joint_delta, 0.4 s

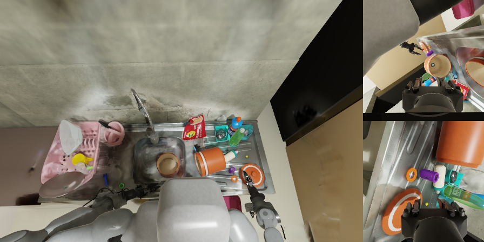R joints 32 -61 -107 128 -60 8 -1, 255 -437 204, 82 0 -57, 54 34 77, 48. L joints 20 19 72 -137 89 6 -40, 188 108 332, 31 -92 -24, 45 36 -82, 42. Camera 31 -9 1378, 47 -3 -88, -4 -100 1

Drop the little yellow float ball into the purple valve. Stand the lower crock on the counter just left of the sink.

R520571596451837565348491 L515766243465594395353499
